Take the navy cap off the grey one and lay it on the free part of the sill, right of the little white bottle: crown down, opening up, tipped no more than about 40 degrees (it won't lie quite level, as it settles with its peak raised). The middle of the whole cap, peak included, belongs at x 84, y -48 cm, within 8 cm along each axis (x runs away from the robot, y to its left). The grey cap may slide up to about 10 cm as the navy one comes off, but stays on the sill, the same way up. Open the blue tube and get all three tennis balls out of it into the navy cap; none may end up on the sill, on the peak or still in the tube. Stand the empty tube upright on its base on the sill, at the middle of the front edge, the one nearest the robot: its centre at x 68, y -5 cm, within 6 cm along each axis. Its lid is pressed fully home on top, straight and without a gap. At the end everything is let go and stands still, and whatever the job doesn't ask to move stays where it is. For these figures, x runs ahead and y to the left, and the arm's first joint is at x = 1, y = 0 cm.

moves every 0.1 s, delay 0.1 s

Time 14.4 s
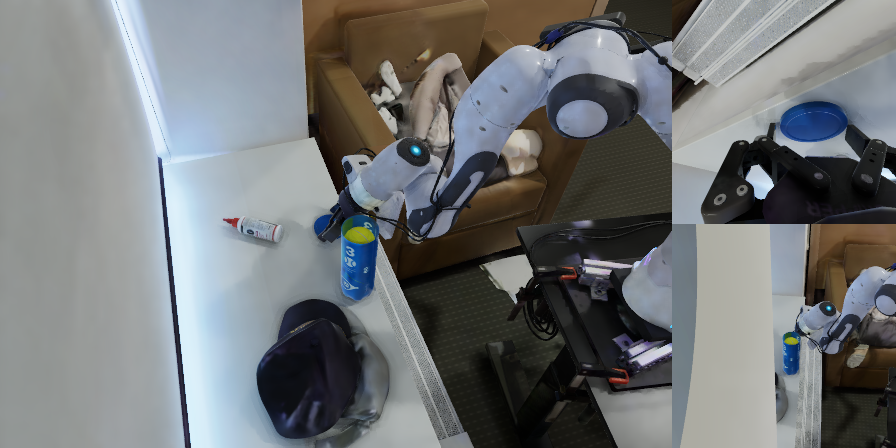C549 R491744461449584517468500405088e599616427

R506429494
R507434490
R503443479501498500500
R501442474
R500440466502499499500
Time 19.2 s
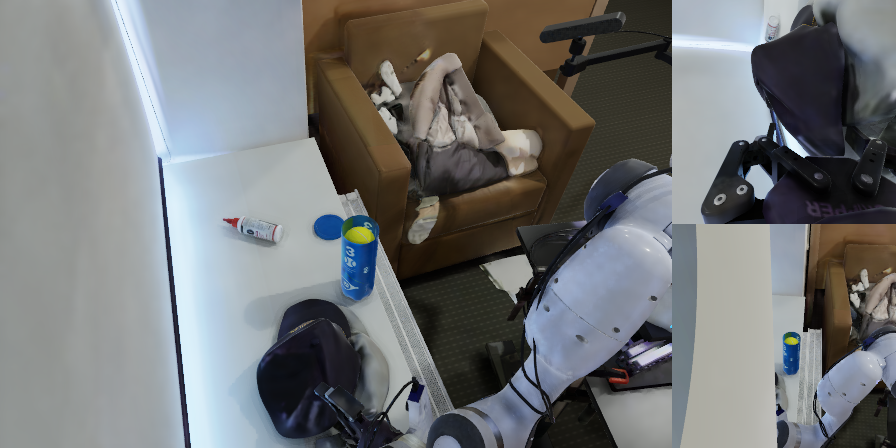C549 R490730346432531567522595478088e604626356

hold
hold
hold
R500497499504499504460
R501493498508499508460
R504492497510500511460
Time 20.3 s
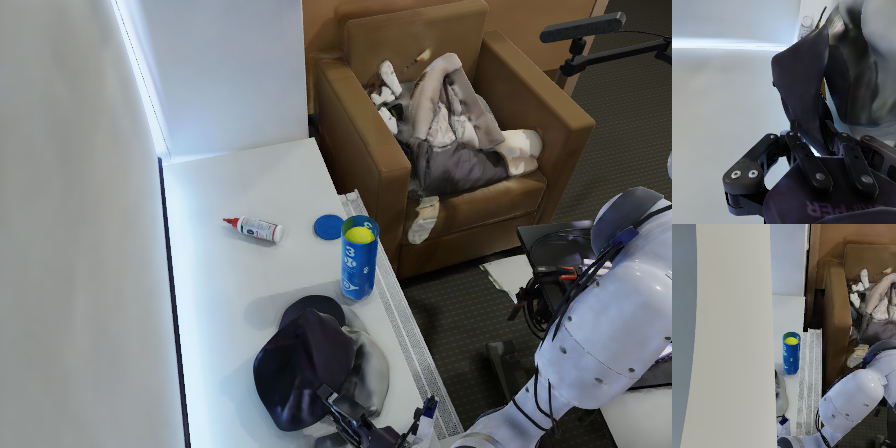C549 R491723345428506569504600496034e607632350

R495461512501500500471
R491462515500500500477
R486465518500500501480
R483464520500499501482
R478464523501499500484
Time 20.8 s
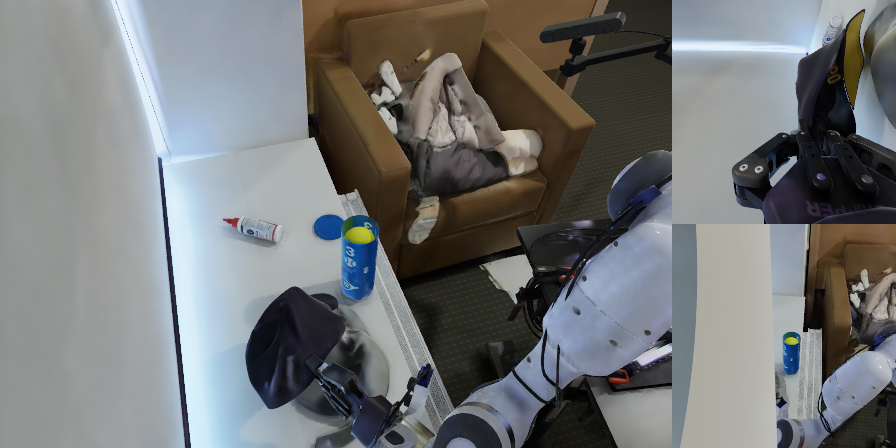C549 R486703352429502570501600499015e608620354

R475466526501499500486
R473470525500500501488
R472471521500500501490
R475466511501500500491
R478464503500499500491
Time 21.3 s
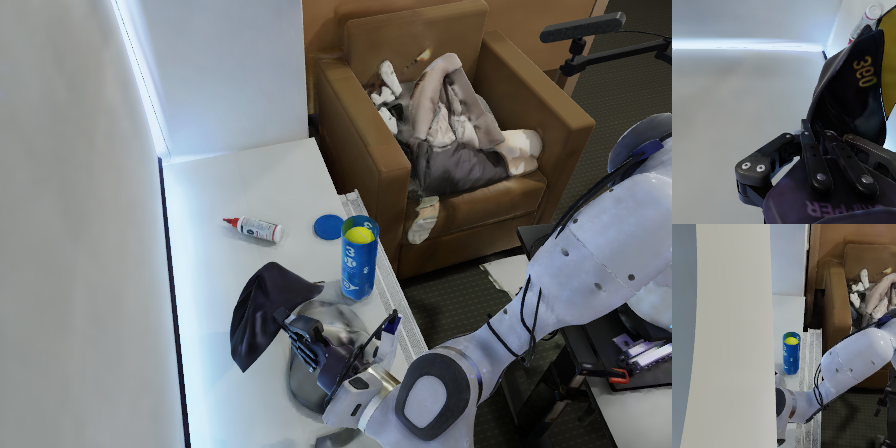C549 R473685364428500570500600500009e607614361

R487473498
R492483499
R497495500
R498498500
hold
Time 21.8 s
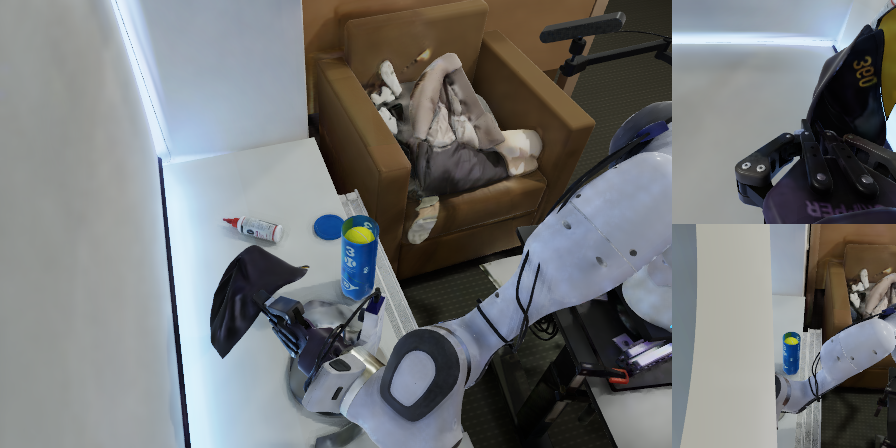C549 R467675364428500569500600500009e606610365

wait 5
R492501525509499485491
R484502551517497471491
R479502570518496466491
R481501565519494466491
R488507556520493467491
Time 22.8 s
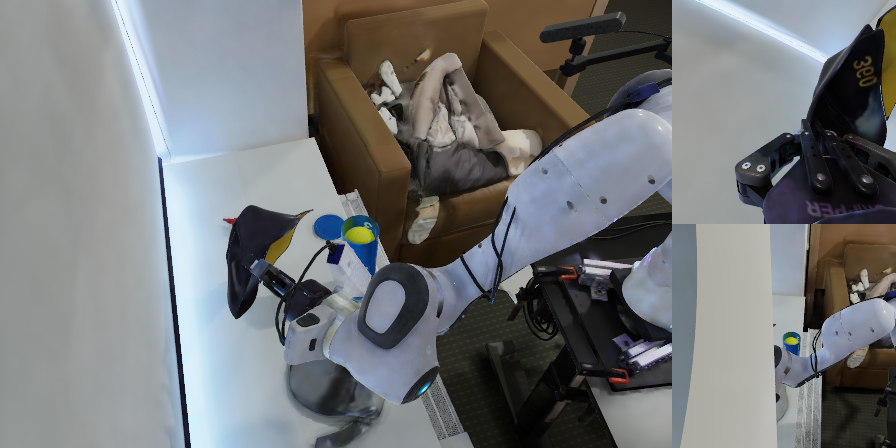C549 R460676386428513568538589524009e605606373

R491510557518493468491
R494511562517491468491
R496513562517489468491
R502518559517487469491
R505521557516487470491
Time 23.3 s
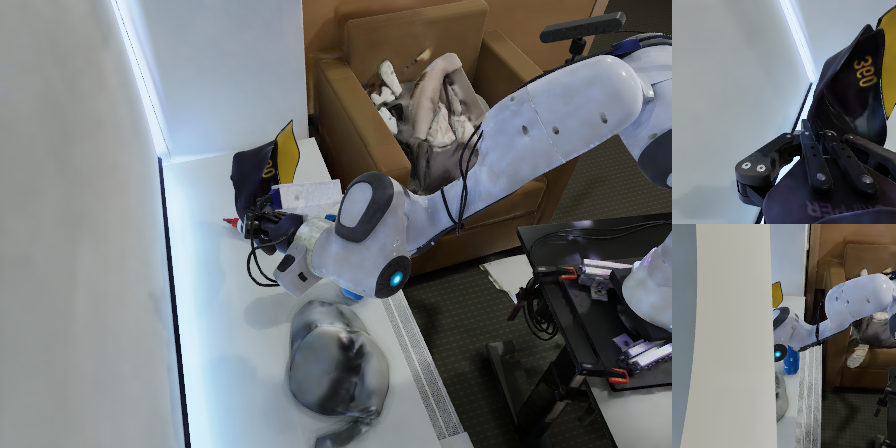C549 R457682417430533564571540557009e602603389

R508524555515485471491
R510526555515484472491
R513531554514482474491
R515533552513482475491
R517533549513481477491
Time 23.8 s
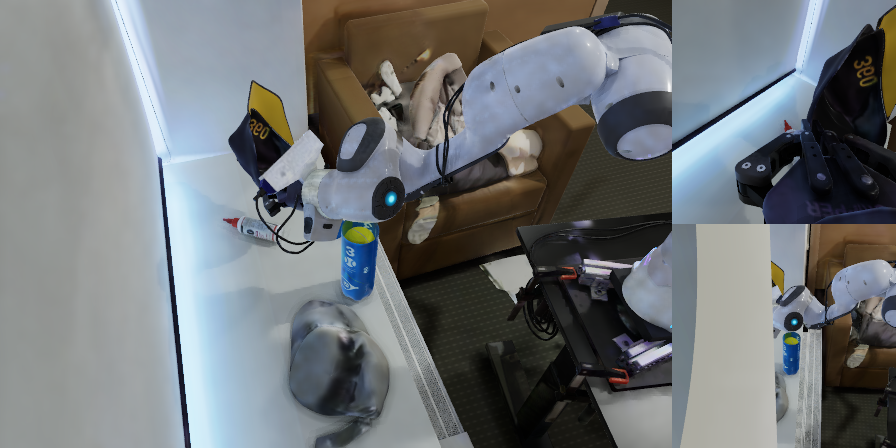C549 R462696447434551556557485581009e600605404

R518533548512480479491
R523540546512479480491
R522538545511479481491
R516537534509484486491
R511540523506488490491
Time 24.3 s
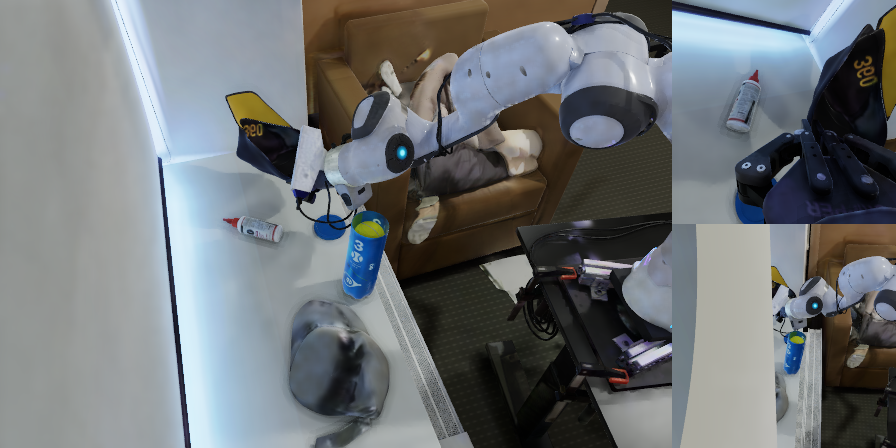C549 R473714471438564545514452587009e597613417

R503541508503494495491
R500539502
R498529499
R499521500
R499510501
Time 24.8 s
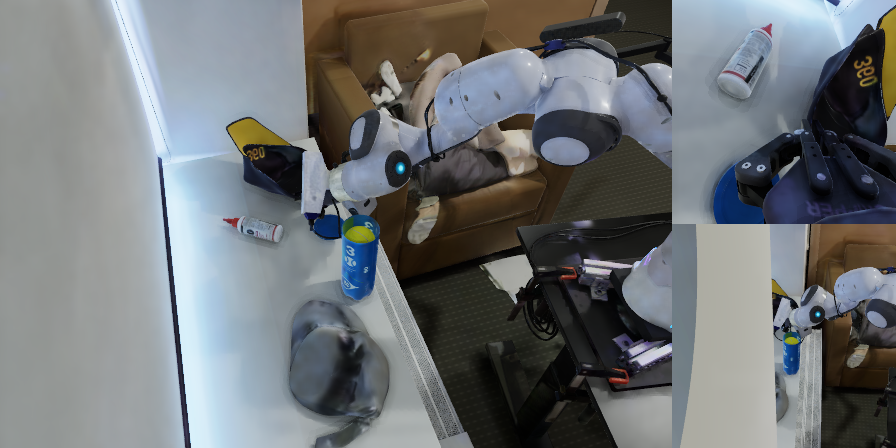C549 R475734475439567543503448585009e593625422

R500506501
R500502502500500501540
R500500503500500500540
R501498504500500500540
R501498504499500500531
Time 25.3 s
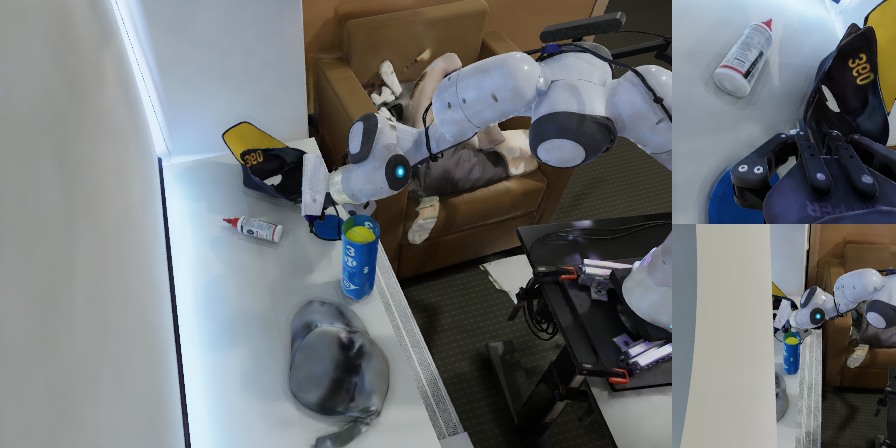C549 R475735476438566543504448585023e593627423

R501500502499500500523
R501500500500499500514
R501501499500499500505
hold
hold
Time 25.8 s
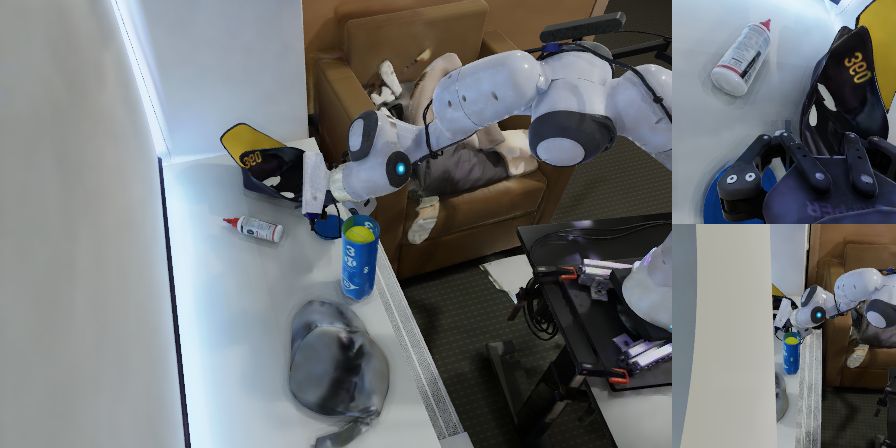C549 R475735477438566542503448585051e593627424

hold
hold
hold
hold
hold
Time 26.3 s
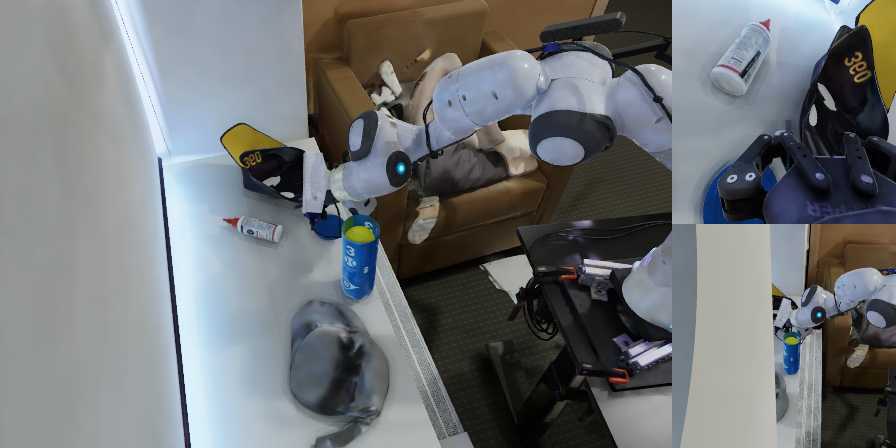C549 R475735477438566542503448585050e593625424

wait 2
R508489495
R515477490
R522468487500502500500
R523470488499504501500
R526478490495511502537
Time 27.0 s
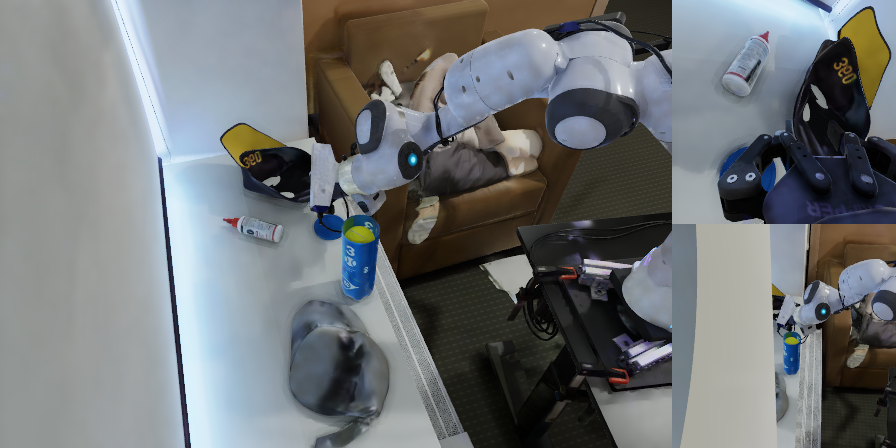C549 R481726473438566542504449586050e597616421

R528478493491517504537
R532477495487525505535
R535478495485530506526
R535482494484534504517
R533484492483534502509
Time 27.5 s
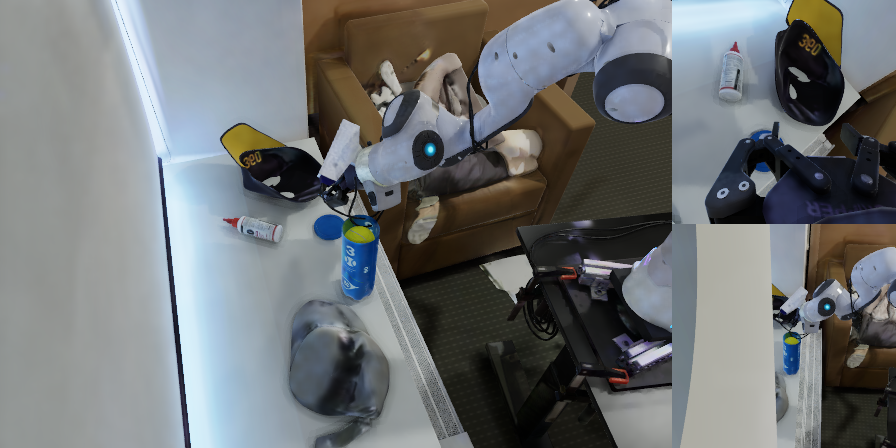C549 R495714470450571550544471585083e606599415

R529487490481534500500
R528488489480533499500
R524490487478531497500
R522492485477530496500
R519494483475529495500
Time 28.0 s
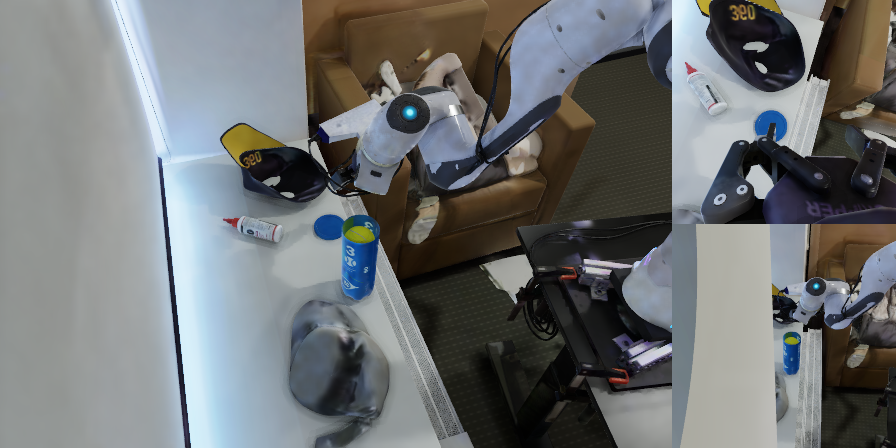C549 R510708464480588544587495548087e617588415

R516495483474528495500
R513497480471526496500
R512497480470525497500
R509500478468522499500
R507501477468521501500
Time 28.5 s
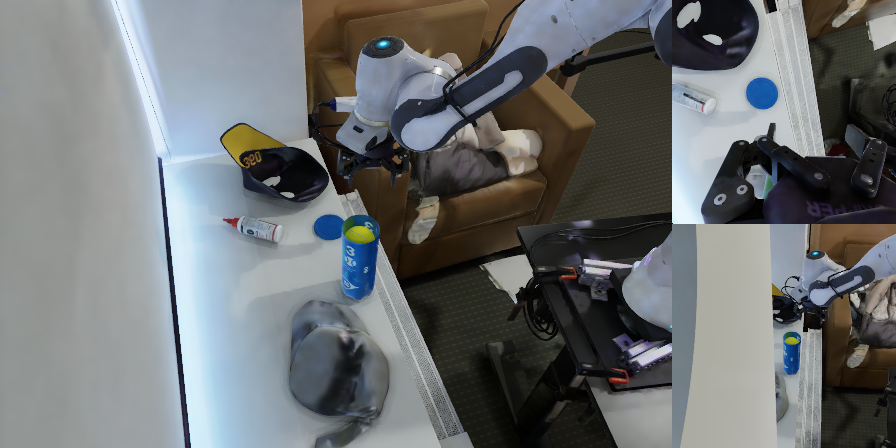C549 R519706453500600495600500496087e621587422

R505502476467520504500
R504502476467519506500
R503504475467519510500
R502505475469519513500
R500506474470519516500
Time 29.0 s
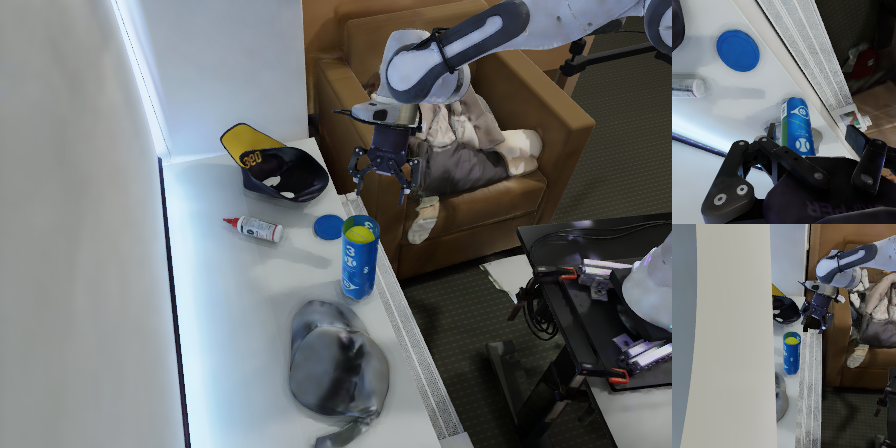C549 R521707442481583447593498464087e624589432

R498506474471520518500
R498507476473519519500
R499508478475519519500
R498504485483514514500
R498503491489509509500
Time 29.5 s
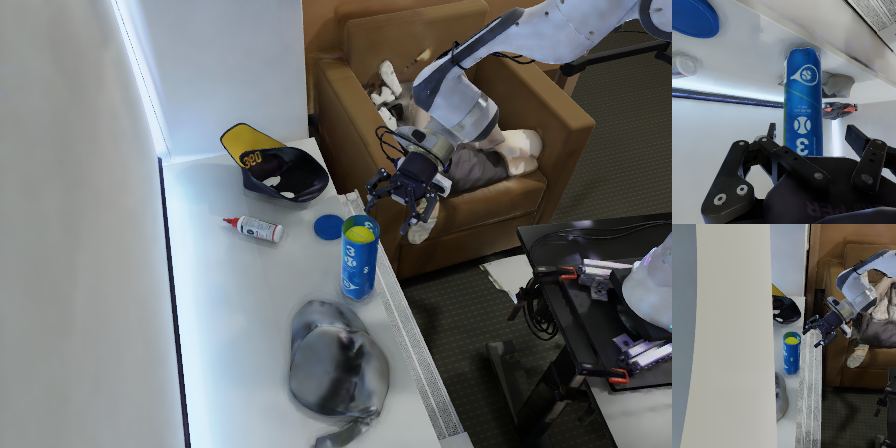C549 R522710429441539429577499436087e629592443

R497499497496504504500
R497499500
R499501502
R499500502
R499501503
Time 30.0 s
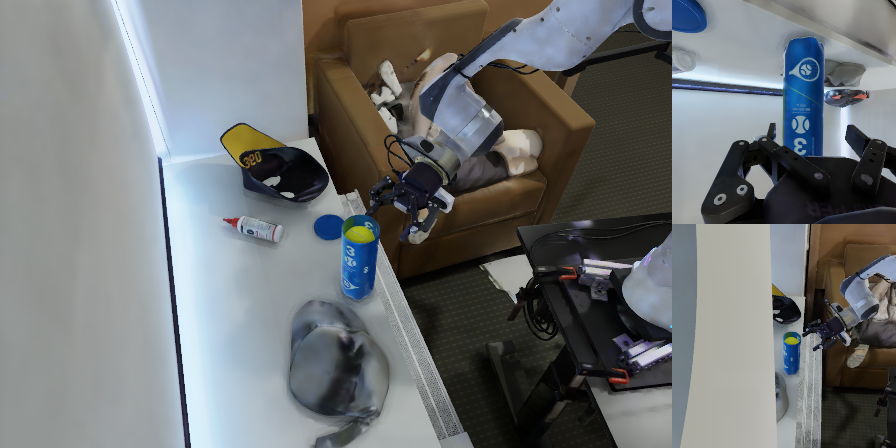C549 R521710427435531430573499432087e629595446

hold
hold
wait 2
R490505488
R479510476
R473510469
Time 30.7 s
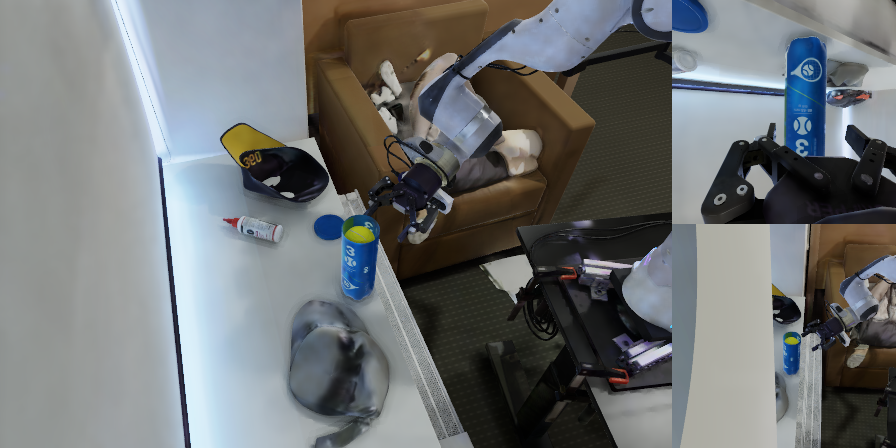C549 R519711425435531431573500431087e628595446

R475506474
R480499483
R482500484
R486501486
R490501490
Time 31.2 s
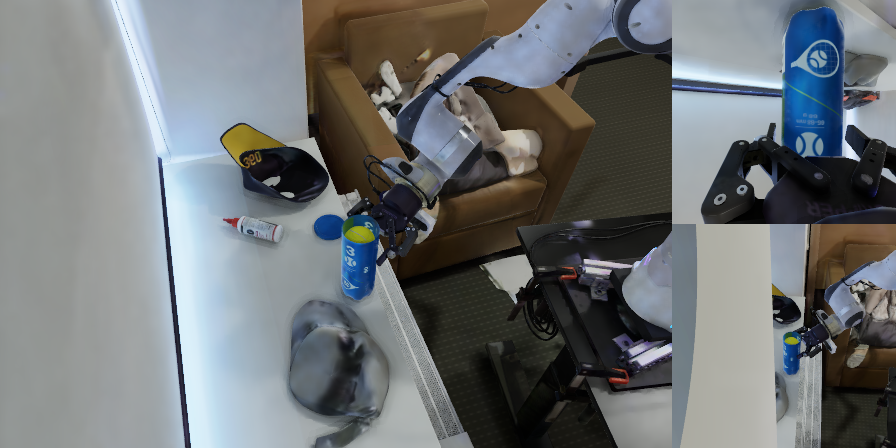C549 R508713413435531431573500432087e621599444

R496499498
hold
hold
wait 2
R500500500500499500460
R500500500500499500460
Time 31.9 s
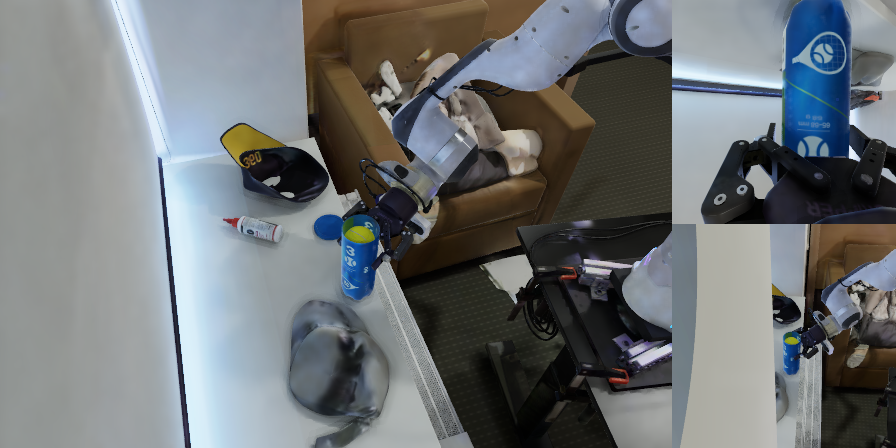C549 R506713411435531431573500431086e620600443

R500500500500500500460
R500500500500500500460
R499481502500500500460
R498462505500500499460
R493452514496502495460
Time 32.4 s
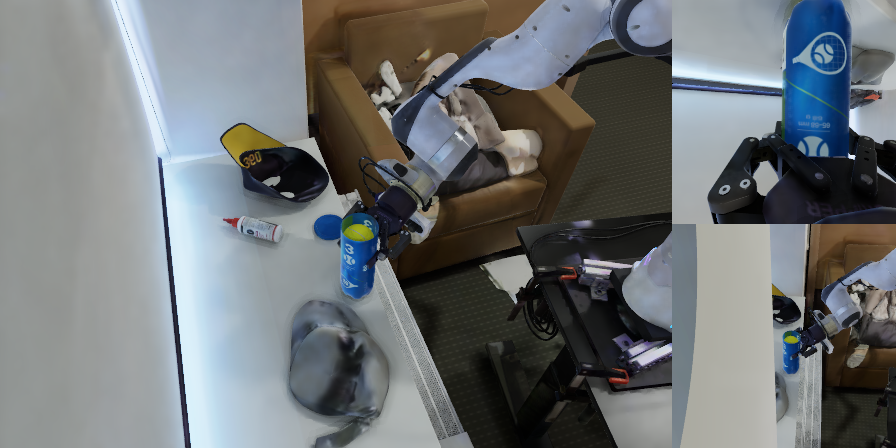C549 R505710412435531431573500431073e621599443

R490458521492505492490
R483472532487508488490
R479477541484510485490
R476483542483509484490
R477490537483509484490
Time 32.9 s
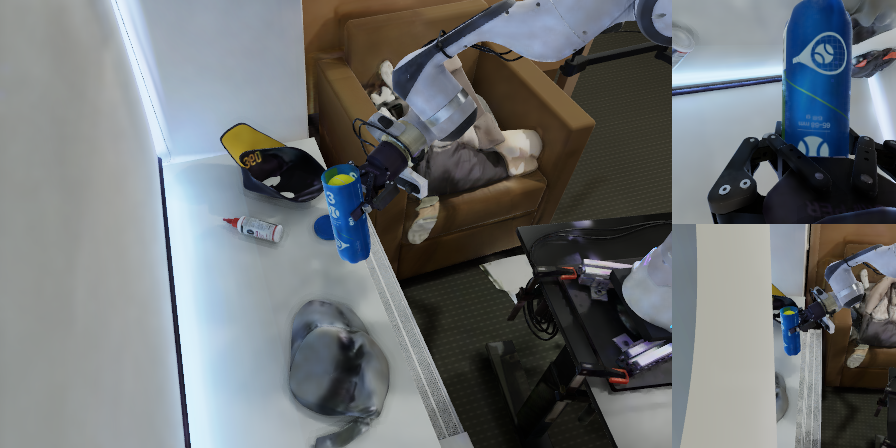C549 R498692427432531434560471425073e625593440

R480506534483509484490
R480512534484510484490
R480521531484510484490
R480526531485510484490
R481529528485509485490
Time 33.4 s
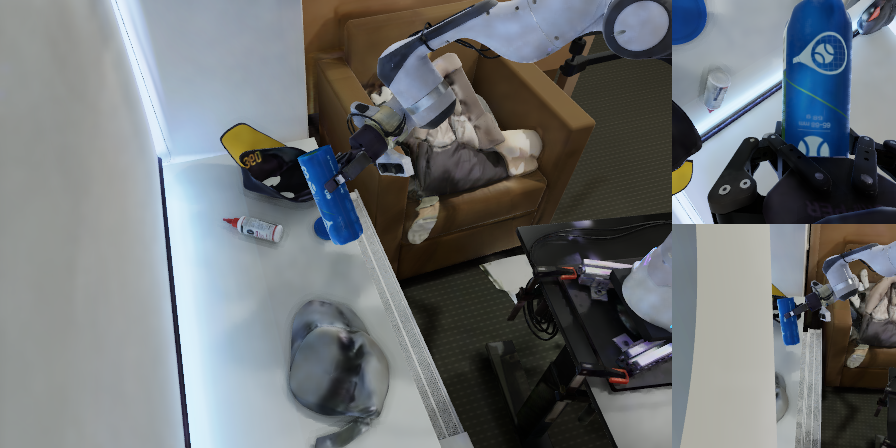C549 R488698445428531438531434431073e619603446

R482527528485508485490
R485526524485506485490
R486525522486505484490
R489525517487504484490
R490525514487503485490
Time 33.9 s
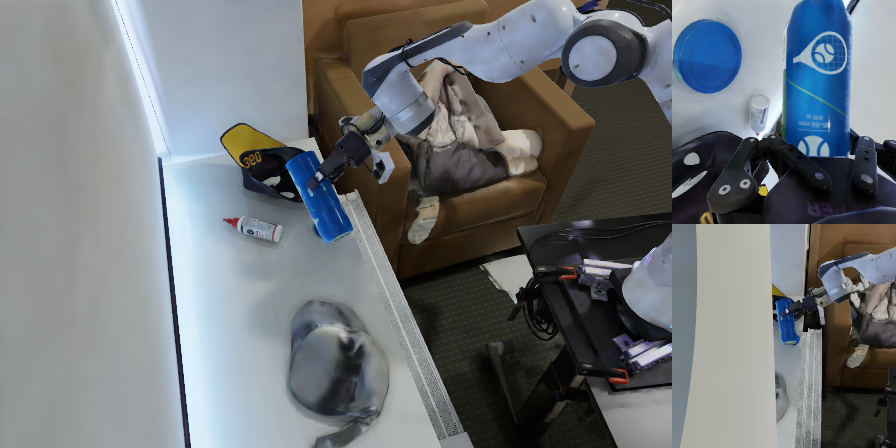C549 R481713458429535439500413450073e611620451

R492523510487502486490
R493523511488501487490
R494515508491500490490
R495508505494500493490
R497501501498500497490
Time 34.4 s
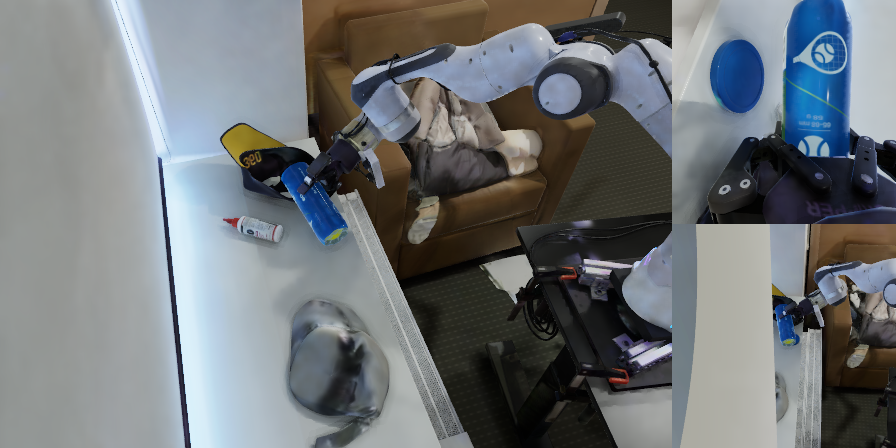C549 R478725463435537434479407470073e606635452

hold
R500498499
hold
hold
hold
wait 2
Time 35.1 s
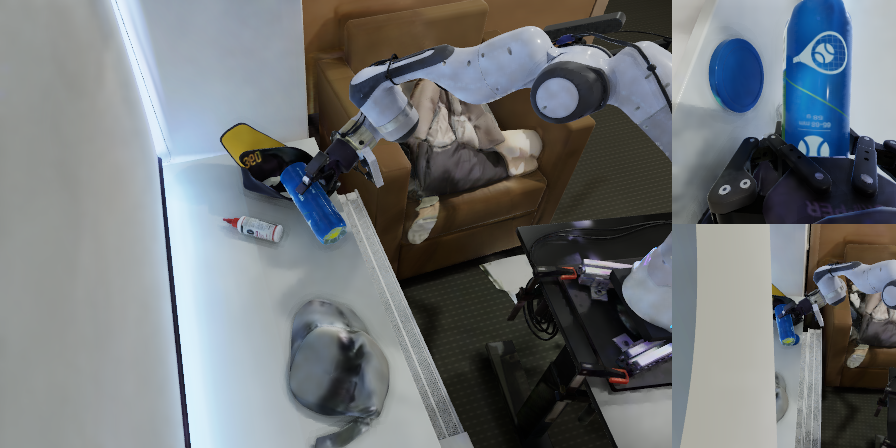C549 R478725463435537433477407470073e606637452

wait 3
R500498500494500497490
R500496499489500494490
R499495501488500493490
R500497501489500493490
R499497500492500495490
R499498500495500497490
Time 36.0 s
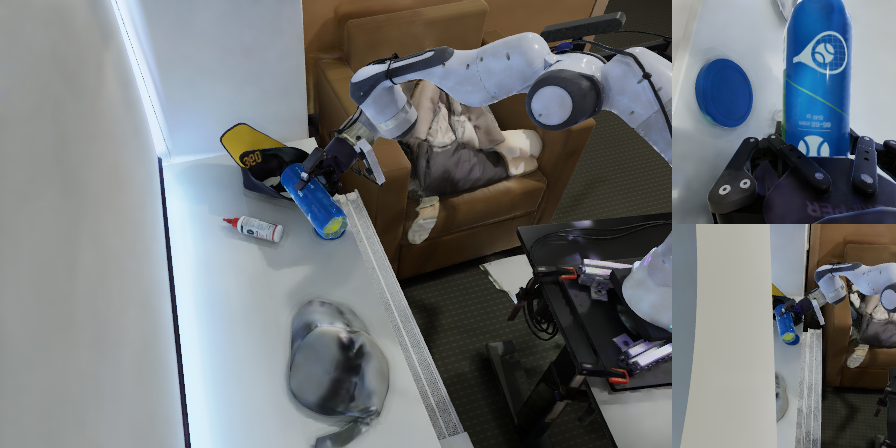C549 R478723462439531428468406487073e605641453

R499499501497500498490
hold
R500500502498500499490
R500500501
R500499501498500499490
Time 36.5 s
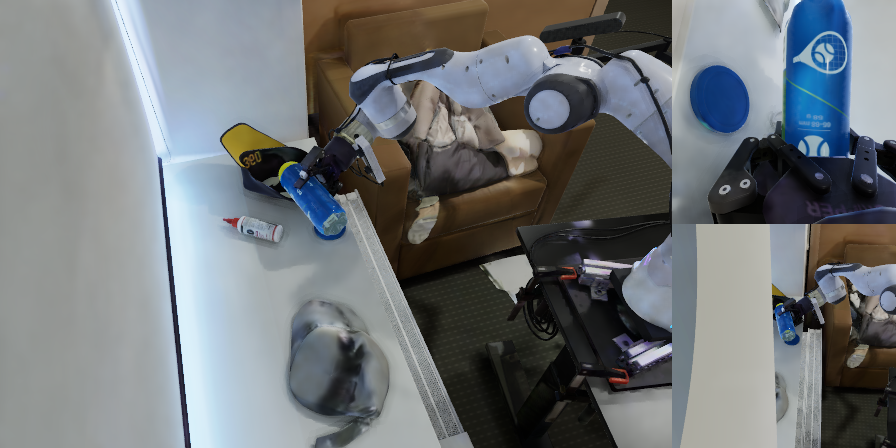C549 R478722462439529426465407492073e605643453

R499499501498500499490
R499497502497500499490
R498495503496500498490
R497488505495500497490
R496484506494500496490
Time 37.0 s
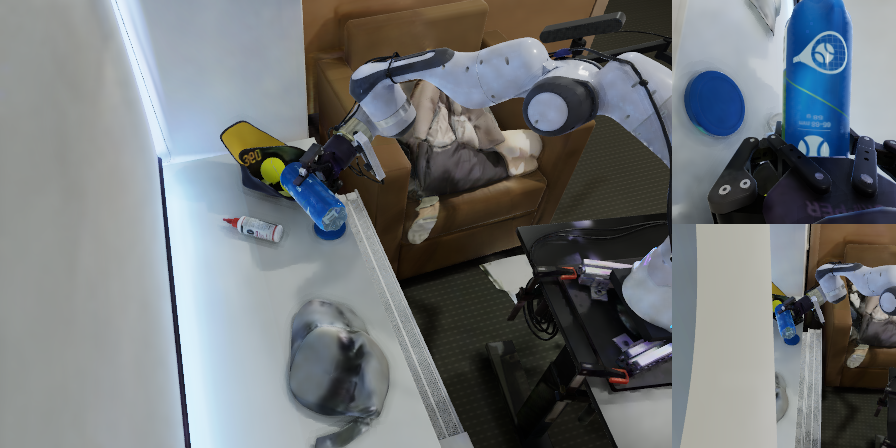C549 R478720463440527425462408497073e605645453

R494485506495499497490
R493488505496499498490
R490491505497500498490
R488492504497500498490
R490495503
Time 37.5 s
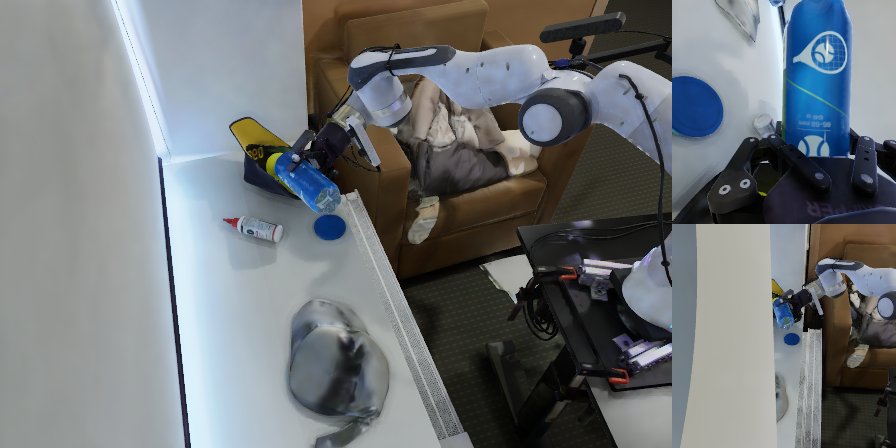C549 R474712465442523422458409505073e605651453

R494499503e498520496
R498501502e500506499
R499499502
hold
R500502501e500497501
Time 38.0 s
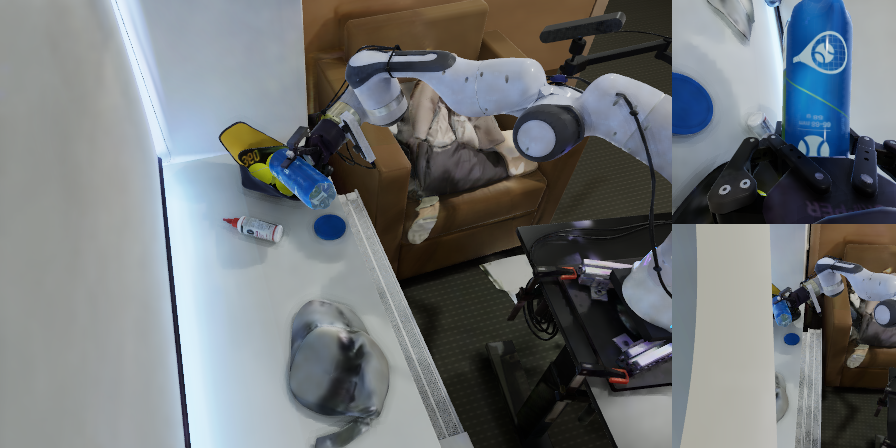C549 R472710466442523422457410505073e604658451

R500502501e500497501
R500502501e500496501
Re500496500
hold
hold
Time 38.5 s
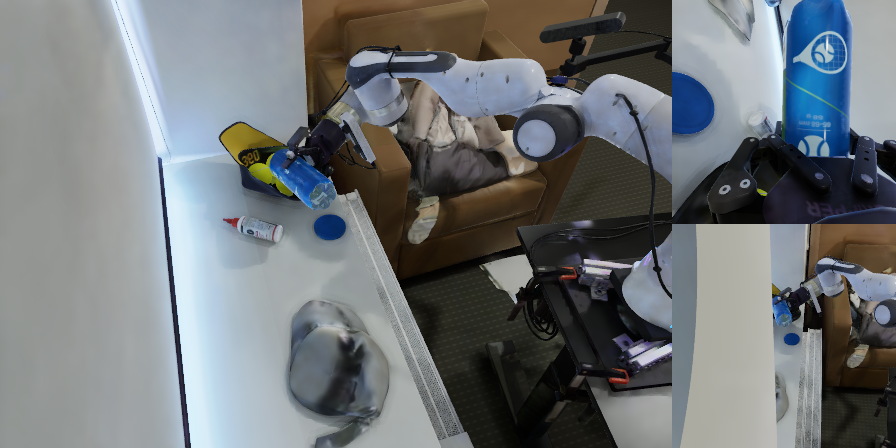C549 R472711466442523422457410505073e604658452

hold
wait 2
R503495496505501505490
R507493493508500508490
R514487485515500512490
R518484481519500516490
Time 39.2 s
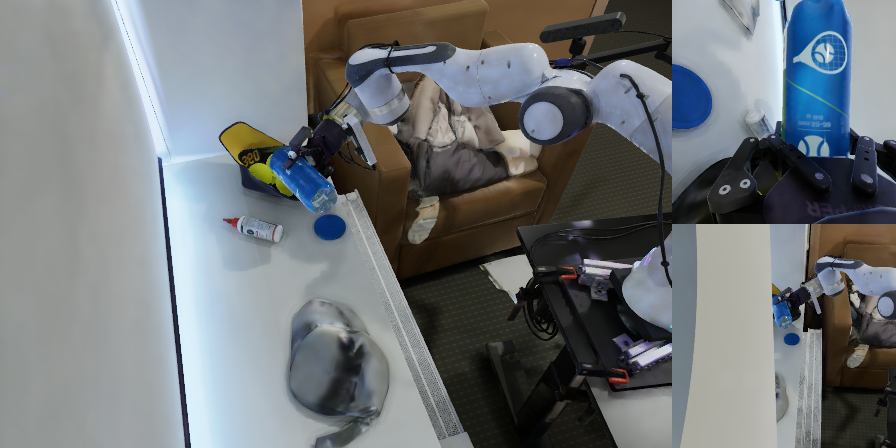C549 R473709465440525424465406497073e605646452

R519485478520501518490
R520487476519499518490
R519487478518498518490
R518488476518496519490
R519489474518496519490
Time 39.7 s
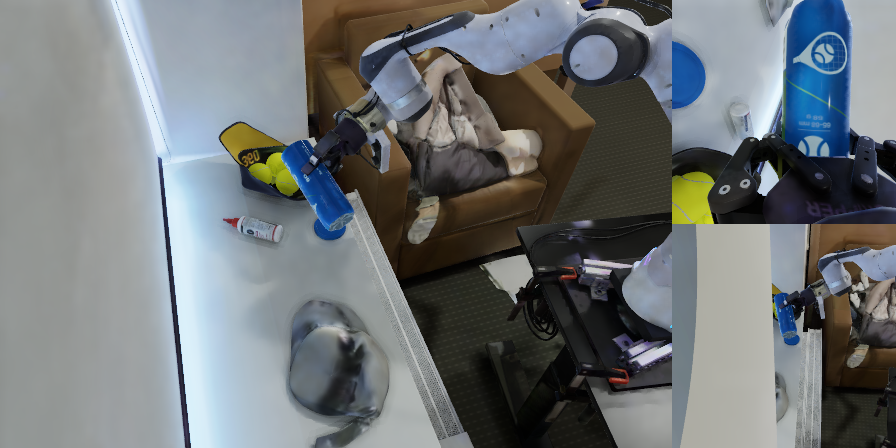C549 R482701454433530432497407462073e613616450

R519491472517494518490
R519493471516492517490
R518493469516491517490
R518494469516491517490
R519494469516491517490
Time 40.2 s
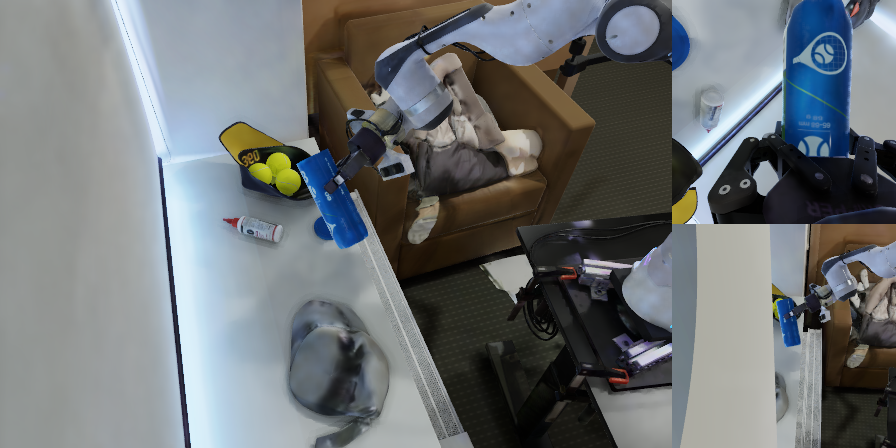C549 R491697440433529432532428438073e619603446

R519494469516490517490
R519494469516490517490
R519494468516490517490
R519494469516491518490
R518494470516491517490
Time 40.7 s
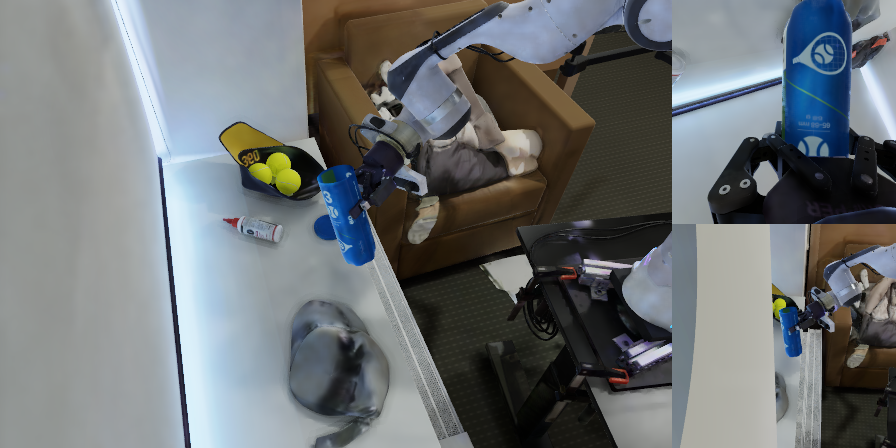C549 R500694425436529429562464430073e624595441

R518499471515492515490
R516502472514492514490
R513513477510494510490
R511522482506496507490
R507532487503498504490
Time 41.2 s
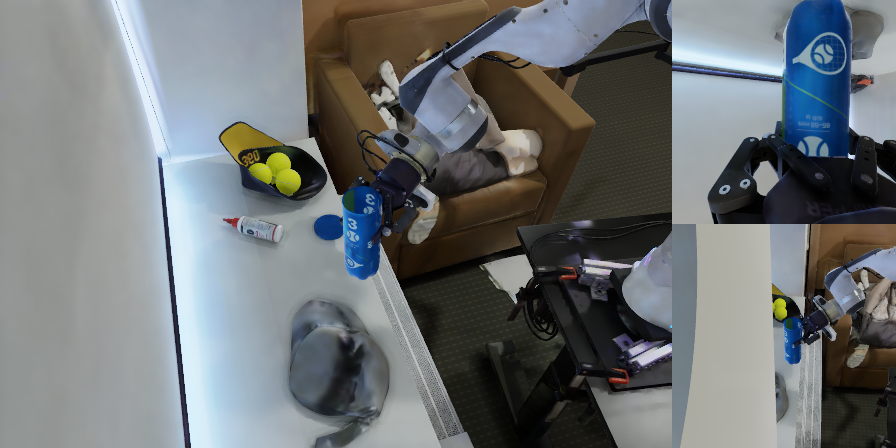C549 R508697411439532427576497435073e626590437

R506537488
R502532492
R500523495
R495511495
R493507491
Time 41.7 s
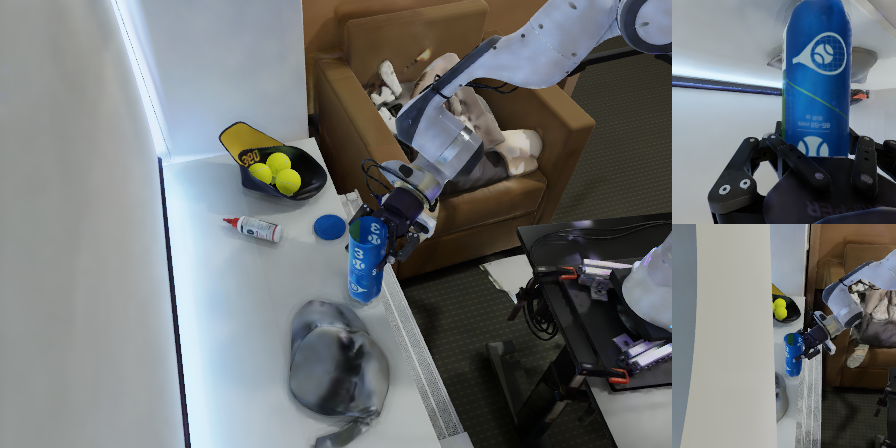C549 R510711407439531427576500435073e621597441

R489503487
R488501486
R492500491
R497501497
R500503501
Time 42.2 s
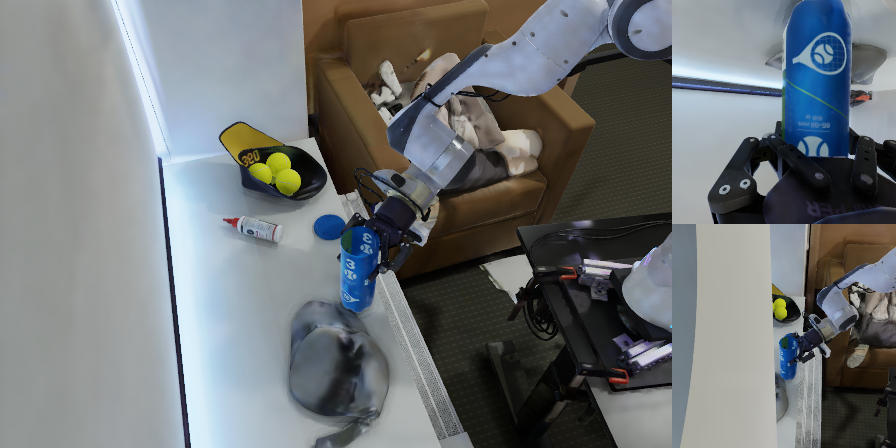C549 R506713403439532427577500436073e618599441

R501504501
R501503500
hold
R501502499500500500515
R501502499500500500515
